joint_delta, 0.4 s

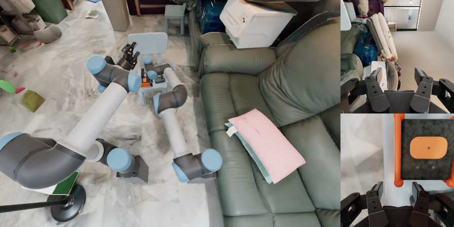R joints -161 -8 23 -105 -90 -76, 811 164 338, 0 0 -100, 100 8 0, 51. L joints -204 -109 109 -6 92 92, 519 161 954, 90 -42 11, -11 2 99, 58. Camera -181 -29 1494, 49 1 -87, 1 -100 0

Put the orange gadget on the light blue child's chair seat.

R495448555496500495534 L500500500500500500501
